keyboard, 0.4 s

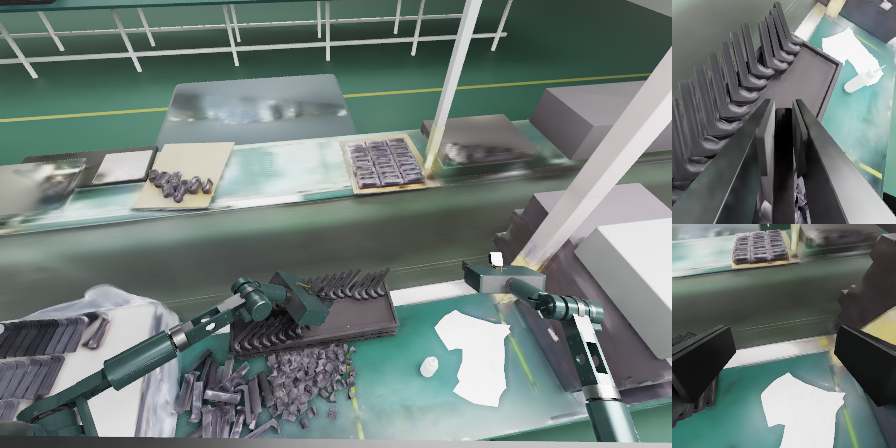R 406 734 494, -1 65 76, 100 1 1, 80. L -19 808 421, 60 75 28, 58 -17 -79, 12. Base. Camera 1003, 1 75 66, 100 -1 0

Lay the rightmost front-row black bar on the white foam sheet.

L> a29 r7 w26 q5 l1 x12
